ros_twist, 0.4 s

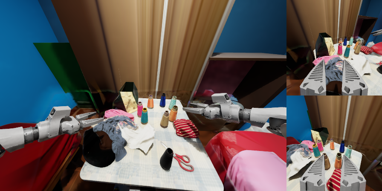R 463 -296 279, 75 46 -47, 53 -85 0, 76. L 403 313 259, 73 -50 -46, -57 -82 0, 76. Base. Camera 45 26 658, 83 -1 -56, -2 -100 0

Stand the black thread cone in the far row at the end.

right_twist: {linear: {x: 0.000, y: 0.000, z: 0.000}, angular: {x: 0.00, y: 0.00, z: 0.00}}
right_gripper: {position: 0.077}
left_twist: {linear: {x: 0.000, y: 0.000, z: 0.000}, angular: {x: 0.00, y: 0.00, z: 0.00}}
left_gripper: {position: 0.077}
cmd_vel: {linear: {x: 0.024, y: 0.001}, angular: {z: 0.005}}
